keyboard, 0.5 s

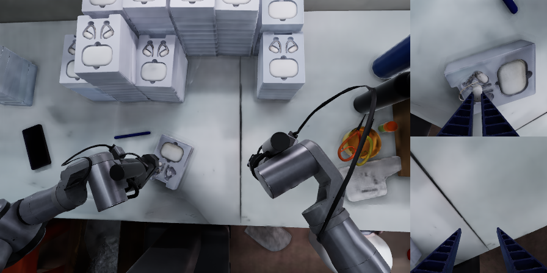R 118 748 -24, 1 100 -1, 85 -1 -52, 59. L -239 795 -15, 8 99 10, 62 -12 77, 13. Camera 868, -9 99 12, 100 9 0

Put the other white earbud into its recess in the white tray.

L> d39 f2 s10 i2 e12 l1 x5
